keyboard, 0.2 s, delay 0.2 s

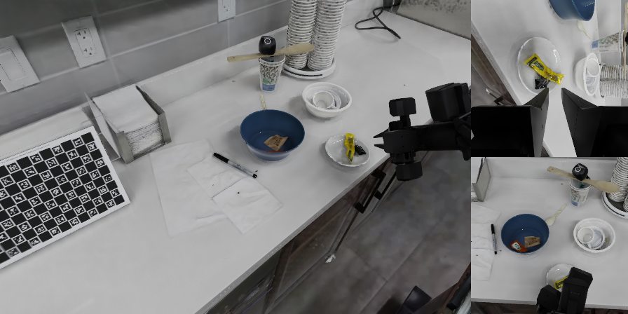R 367 516 534, -42 67 61, -14 -71 69, 16. Camera 605, 1 74 68, 100 -1 0

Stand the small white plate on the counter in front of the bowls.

> a4 f6 w10 k10 e2 l6 z24
